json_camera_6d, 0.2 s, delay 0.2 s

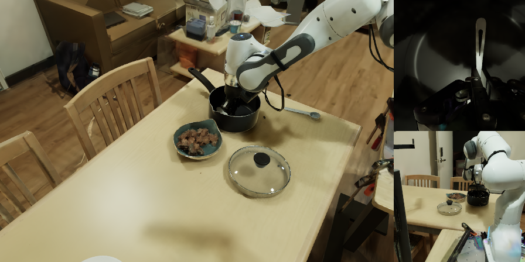R 141 -65 1205, -1 72 69, -66 52 -55, 9. Camera 800, 2 -72 -69
{"arm": {"position": [0.141, -0.065, 1.205], "rotation": [0.754, 0.460, -0.469, -0.656, 0.516, -0.551], "gripper": 0.009}}

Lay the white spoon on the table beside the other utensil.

{"arm": {"position": [0.142, -0.131, 1.140], "rotation": [0.755, 0.463, -0.464, -0.655, 0.515, -0.552], "gripper": 0.000}}
